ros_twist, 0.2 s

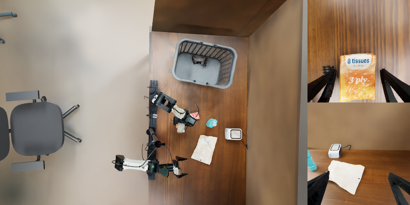R 248 -247 185, 100 7 -6, 7 -100 -3, 104. L 218 55 23, -3 -41 -91, -100 5 1, 79. Camera -56 186 2009, 3 2 -100, 100 3 3

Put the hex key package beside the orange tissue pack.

right_twist: {linear: {x: 0.000, y: 0.000, z: 0.000}, angular: {x: 0.00, y: 0.00, z: 0.00}}
right_gripper: {position: 0.104}
left_twist: {linear: {x: 0.006, y: 0.000, z: 0.001}, angular: {x: 0.00, y: 0.00, z: -0.04}}
left_gripper: {position: 0.079}
